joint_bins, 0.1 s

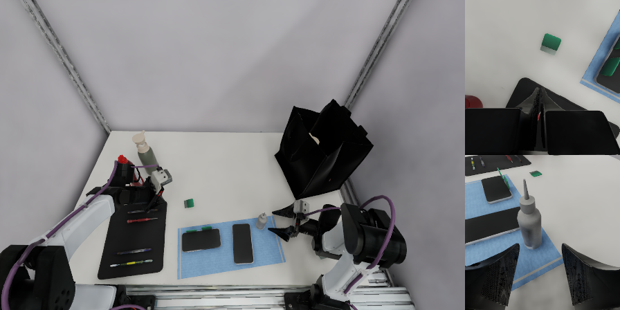R joints -13 105 14 64 -82 -27, 261 -194 54, 34 94 -6, 94 -34 0, 64. L joints -2 85 52 -26 33 43, 327 219 93, 41 -58 -71, -82 -57 -1, 0. Camera -49 -19 842, 62 -3 -79, -2 -100 2

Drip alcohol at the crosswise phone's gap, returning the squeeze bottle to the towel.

129 130 129 123 129 125 190 128 128 128 128 128 128 0
